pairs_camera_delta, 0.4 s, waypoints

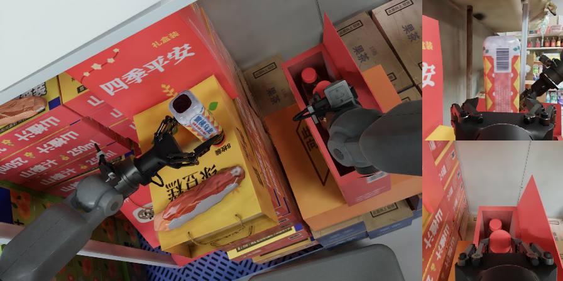R 260 -117 1008, 3 -36 93, 86 -46 -21, 38. L -11 -39 939, 80 -58 -11, 47 74 -47, 85. Camera 890, -36 -33 -87

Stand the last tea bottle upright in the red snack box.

R: position x=+36 y=+34 z=+90 rotation rx=-1.7 ry=-0.1 rz=-2.1 grip=-38 | L: position x=+2 y=-2 z=-1 rotation rx=-0.2 ry=+0.0 rz=-0.1 grip=-69
